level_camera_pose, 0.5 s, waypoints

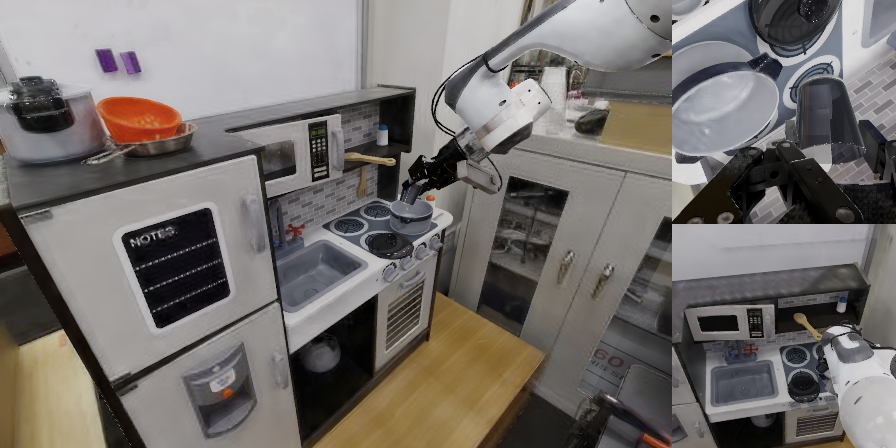R 190 361 825, -62 72 32, -78 -49 -39, 49. Camera 586, -2 49 87, 100 3 0
R548590456438572532422451461049

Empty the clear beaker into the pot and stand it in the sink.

R545596465435568533425435487008
